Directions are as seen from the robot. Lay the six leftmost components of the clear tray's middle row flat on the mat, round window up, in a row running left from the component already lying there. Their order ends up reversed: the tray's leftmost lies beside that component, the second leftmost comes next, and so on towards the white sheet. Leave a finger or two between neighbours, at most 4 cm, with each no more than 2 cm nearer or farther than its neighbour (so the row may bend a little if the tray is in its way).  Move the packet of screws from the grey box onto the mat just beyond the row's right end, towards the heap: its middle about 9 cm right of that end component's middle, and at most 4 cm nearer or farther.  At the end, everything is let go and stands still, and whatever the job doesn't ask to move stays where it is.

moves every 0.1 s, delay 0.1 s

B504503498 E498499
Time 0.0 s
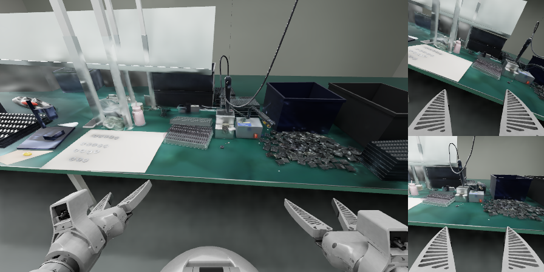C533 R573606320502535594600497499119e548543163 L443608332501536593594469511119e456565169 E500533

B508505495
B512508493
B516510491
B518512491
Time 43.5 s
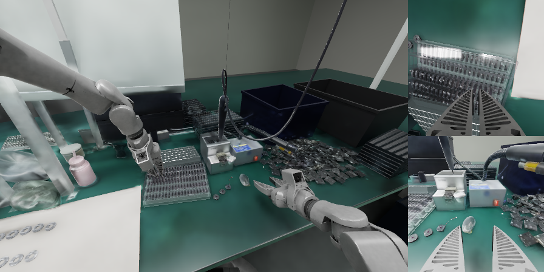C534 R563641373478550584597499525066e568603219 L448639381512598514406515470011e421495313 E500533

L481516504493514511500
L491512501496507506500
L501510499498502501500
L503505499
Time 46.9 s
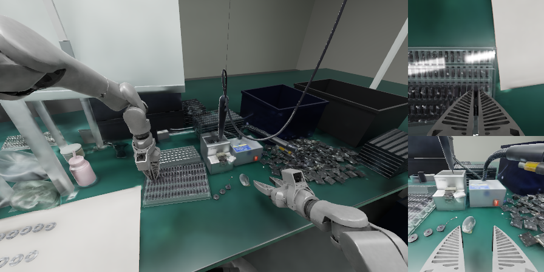C534 R563641373478550584597499525067e568603219 L442648383500600505401500485006e434506321 E500533

L499491500
L499487500
L499490499
L499496498
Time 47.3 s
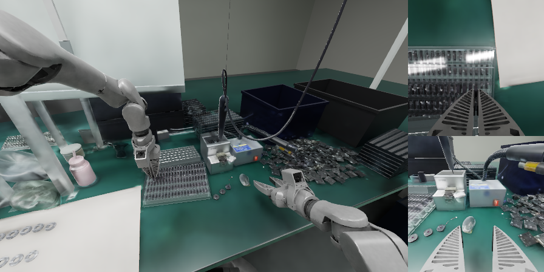C534 R563641373478550584597499525067e568603219 L442644384500600506401501485006e434504320 E500533

L499500497
L499500497
L499500497
L499500498
hold
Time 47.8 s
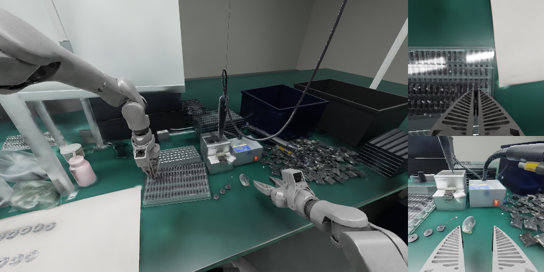C534 R563641373478550584597499525067e568603219 L442644383500600506401501485006e434503320 E500533

hold
hold
L500494500
L500488500
L510483496
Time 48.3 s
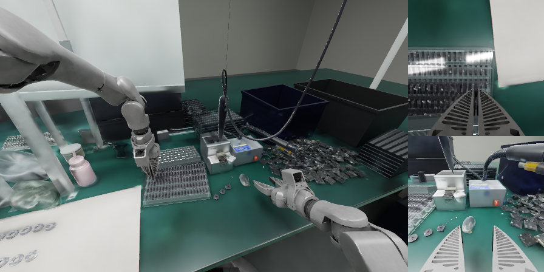C534 R563641373478550584597499525067e568603219 L441642383500600505401500485006e434502320 E500533

L519482493
L534484490
L545486486
L554491481501500496500
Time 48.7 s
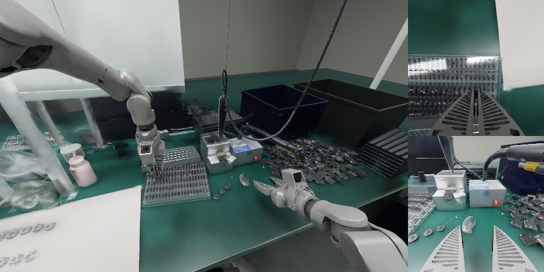C534 R563641373478550584597499525067e568603219 L451636378500600505401500484006e434495317 E500533

L558495479502500492500
L559500477503499485500
L560504476504498480500
L557511478504497477500
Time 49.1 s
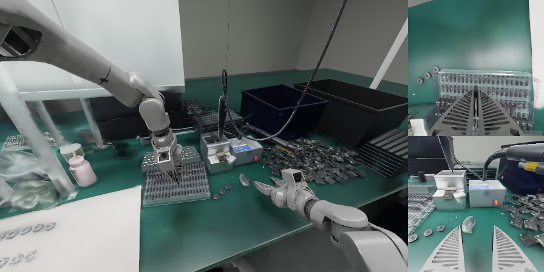C534 R563641373478550584597499525067e568603219 L475635368516599507403516484006e432491315 E500533

L557515479504497475500
L550527481504497475500
L543536484503497475500
L529539490502496477500
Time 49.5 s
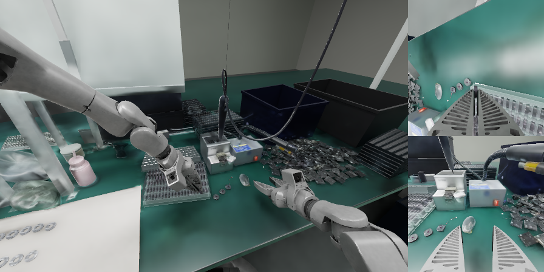C534 R563641373478550584597499525067e568603219 L498642361549586514415551483006e421500314 E500533

L516540496502496479500
L506532501502497484500
L501525500502498488500
L501513500501500494500
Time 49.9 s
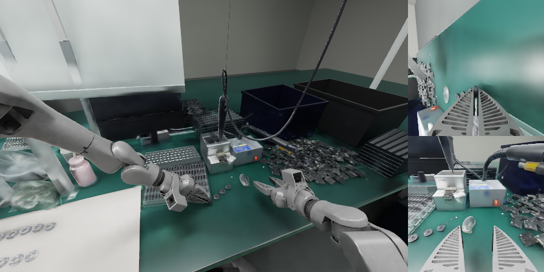C534 R563641373478550584597499525067e568603219 L505655360570569519433572482006e416519316 E500533

L499506498
L502500500
hold
L501500500501500500512
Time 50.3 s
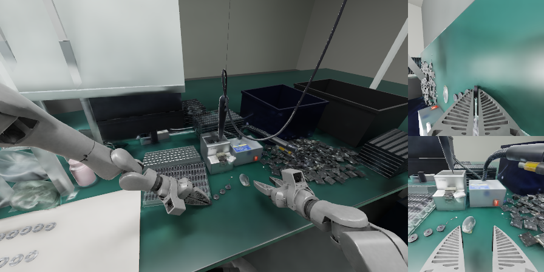C534 R563641373478550584597499525067e568603219 L504657360572567519436574482006e416524316 E500533

L501500500501500500512
L500499500500500500508
L498498500
L494493499
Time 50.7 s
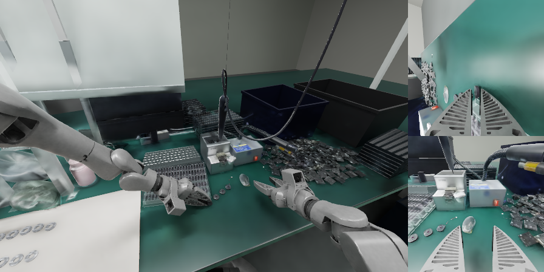C534 R563641373478550584597499525067e568603219 L504657360572567520436574482017e415523316 E500533

L491489498
L488480498
L484473500
L474466507501500500494
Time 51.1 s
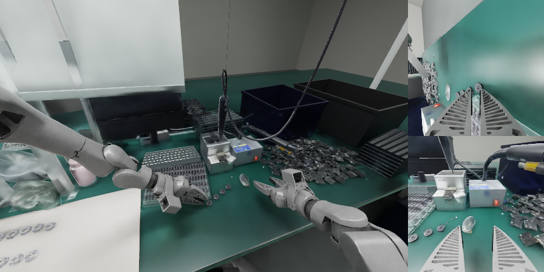C534 R563641373478550584597499525067e568603219 L500652359572567519435574482017e412519314 E500533

L465463512501500500494
L455467520500501507500
L447473527499501515500
L445480532498502522500
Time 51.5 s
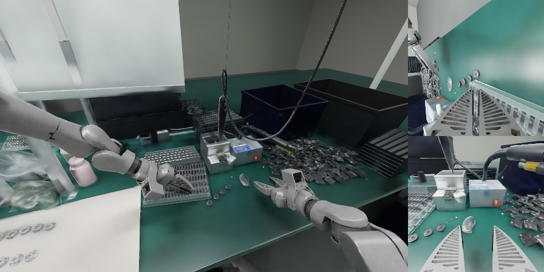C534 R563641373478550584597499525067e568603219 L484641363566573517430569482011e407508309 E500533

L445487533497503525500e521474506
L446496532497504527500e530485514
L447505529496503528500
L457510524496503527500
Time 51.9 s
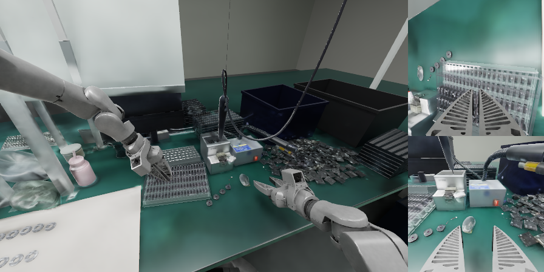C534 R563641373478550584597499525067e568603219 L460638375536593512409537482011e416499312 E500533

L465513520496504526500
L475514513497503520500
L484514508497502515500
L492512502498501508500
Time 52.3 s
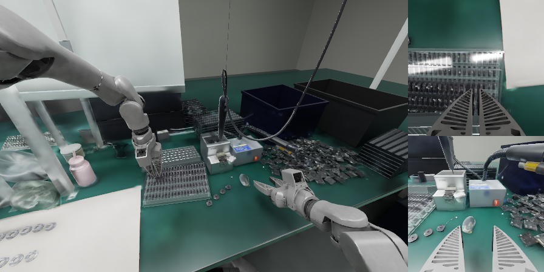C534 R563641373478550584597499525067e568603219 L445642383504600506401505484011e433501319 E500533

L499509499e502508503
L500505499
L498503500
L498501501
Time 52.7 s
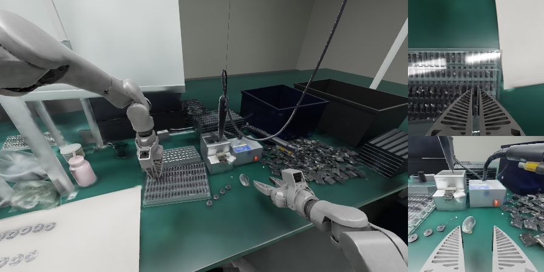C534 R563641373478550584597499525067e568603219 L445645383500600505401500485011e436505321 E500533

L499500502
L499500502
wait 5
L500502501
L500503503
L500504502
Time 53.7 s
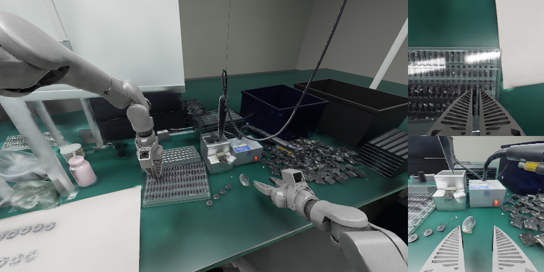C534 R563641373478550584597499525067e568603219 L444646384499600505401500484011e436505321 E500533

L501504499
L501505498
L502506498
L501506498
L501506499
L501505499
L501505498
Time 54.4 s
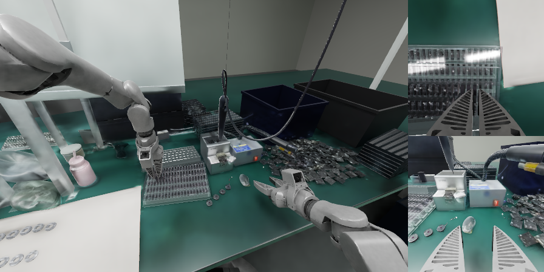C534 R563640373478549584597499525067e568603219 L444646385499600506401500485010e437506321 E500533

L501505498
L501505498
L501505498
L501505498
L501505498
L501505498
L501505498
L501505498
L501505498
L501500498
L501494498
L500496499
L500500499
L501502498
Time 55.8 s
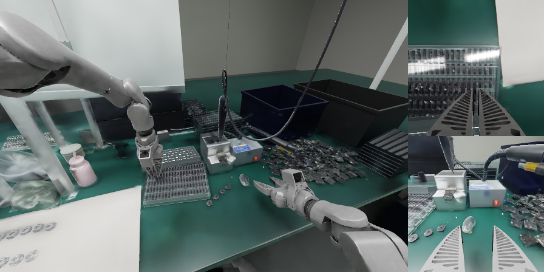C534 R563641373478549584597499525067e568603219 L444645385499600506401500485010e437505321 E500533

L501502498
L501501498
L501501498
L501501498
L502501498
L502501499
hold
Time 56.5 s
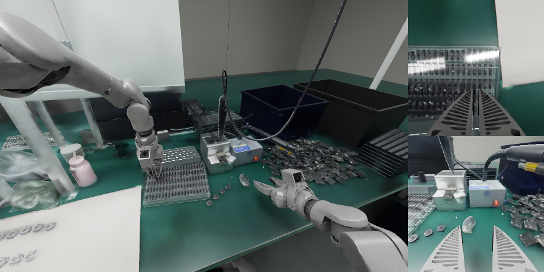C534 R563641373478549584597499525067e568603219 L444645384499600506401500485010e437505321 E500533

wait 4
L501501500
L501503500
L500504500
L500505500
L500505501
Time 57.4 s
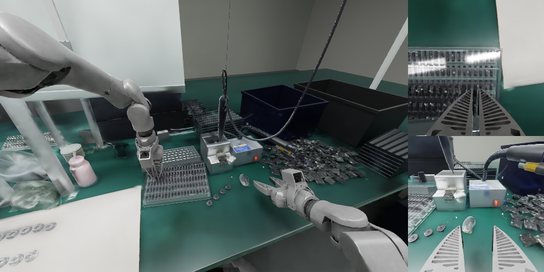C534 R563641373478549584597499525067e568603219 L445646384500600505401500485010e437505321 E500533

L499505502
L499505503
L499504504
L499502504
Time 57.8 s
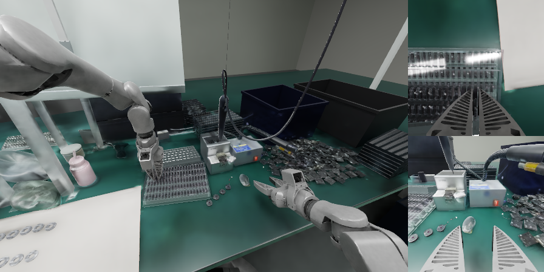C534 R563641373478549584597499525067e568603219 L445647383500600504401500485010e437506321 E500533

L499501504
L499501503
L499501503
L500501503
L500501502
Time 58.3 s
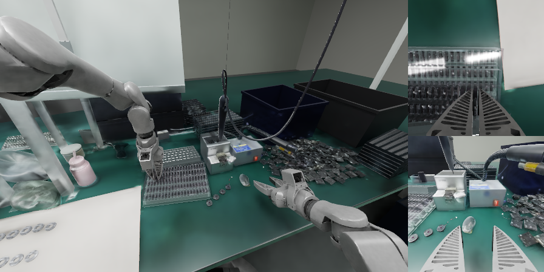C534 R563641373478549584597499525067e568603219 L445647384499600505401500485010e437506322 E500533

hold
L501501501500500500495
L502501501500500500495
hold
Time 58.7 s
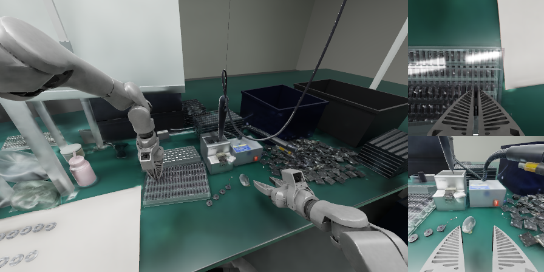C534 R563641373478549584597499525067e568603219 L445647384500600505401500485006e437506322 E500533

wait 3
L500499500
L500497500
L500491500
L501486500
L501490499
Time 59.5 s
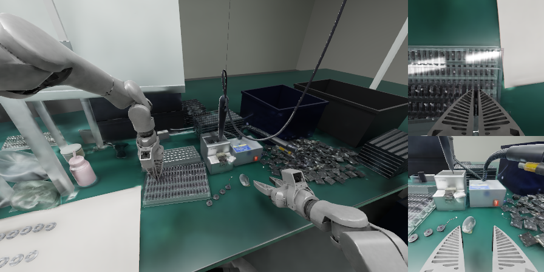C534 R563641373478549584597499525067e568603219 L445645385499600506401500485006e437505321 E500533

L500497498
L500500497
L500500497
L500500498
L499500498
hold
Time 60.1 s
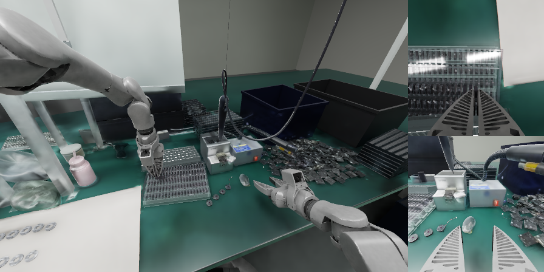C534 R563641373478549584597499525067e568603219 L445644384499600506401500485006e437504321 E500533

hold
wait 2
L500494500
L500488500
L509483494
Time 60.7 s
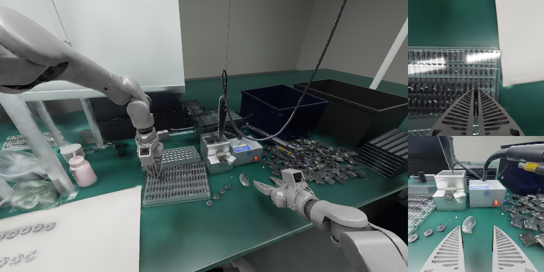C534 R563641373478549584597499525067e568603219 L445642384499600505401500485006e437502320 E500533

L518481488
L532483482
L542486475
L552492468502500492500
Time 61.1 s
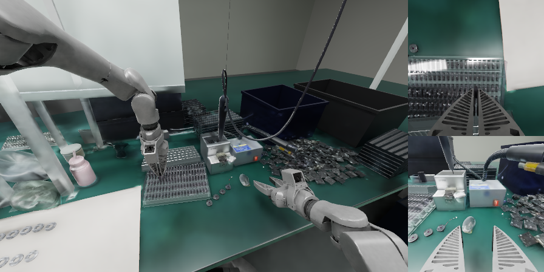C534 R563641373478549584597499525067e568603219 L454635377499600504401500484006e435494317 E500533

L555496465503499484500
L554505465504497478500
L553513466505497474500
L548526470505497472500
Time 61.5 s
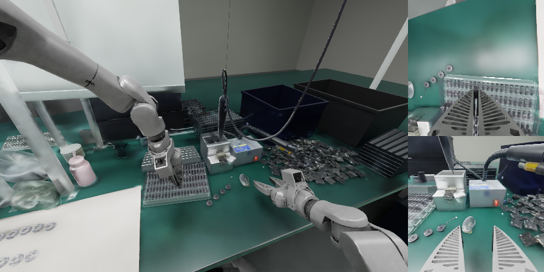C534 R563641373478549584597499525067e568603219 L477636362524597509405525483006e426490312 E500533

L544537475504496471500
L529543486503496472500
L516544494502496474500e474571503
L503537501501496481500e484560502
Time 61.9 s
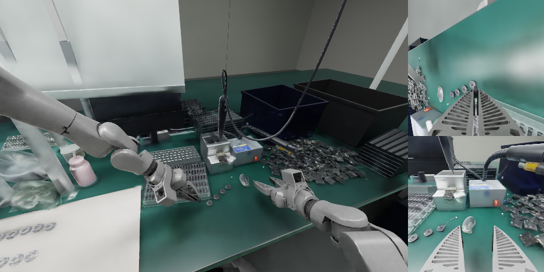C534 R563641373478549584597499525067e568603219 L493646355557581516421559483006e412504311 E500533

L498530497500497486500
L499516497500500492500
L499509496
L501502499
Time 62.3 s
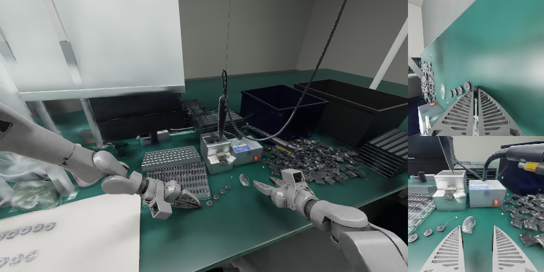C534 R563641373478549584597499525067e568603219 L493657356572567520436574482006e408522312 E500533

hold
hold
L502500499
L501500500501500500512
